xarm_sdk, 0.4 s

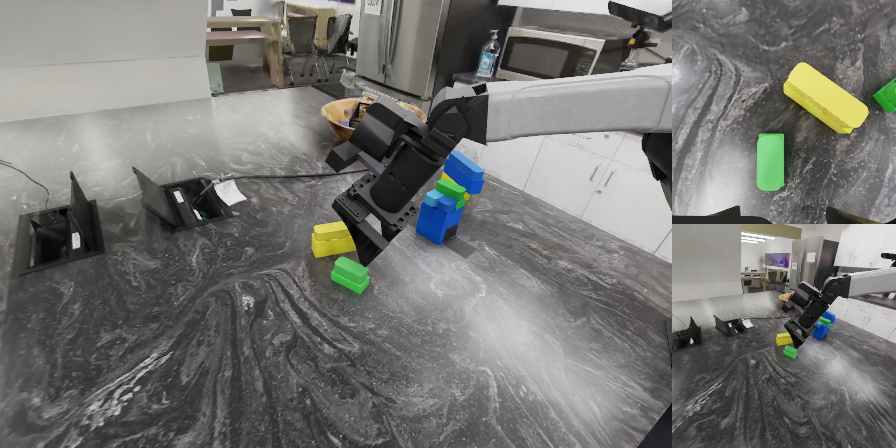R 480 137 86, 46 0 -89, -2 -100 0, 74. Camera 298 563 454, 43 -69 -58, -83 -56 5
arm.set_servo_cartesian([479.6, 137.3, 86.4, -179.8, -27.1, -1.0])
arm.set_gripper_position(850)

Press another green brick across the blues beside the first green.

arm.set_servo_cartesian([488.6, 150.7, 82.3, -180.0, -27.8, -0.4])
arm.set_gripper_position(845)
